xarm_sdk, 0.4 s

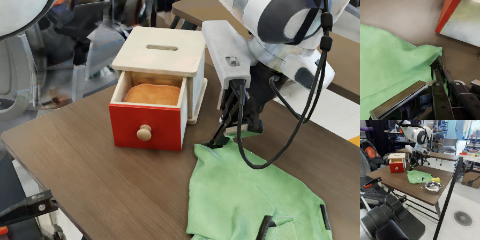R 656 190 24, -34 22 -91, 26 96 14, 8. Camera 308 -349 527, 36 72 -59, 89 -45 0
arm.set_servo_cartesian([656.2, 190.0, 23.5, 171.4, -22.4, 168.0])
arm.set_gripper_position(80)

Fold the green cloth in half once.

arm.set_servo_cartesian([652.4, 186.7, 50.6, 171.0, -15.6, 167.8])
arm.set_gripper_position(0)
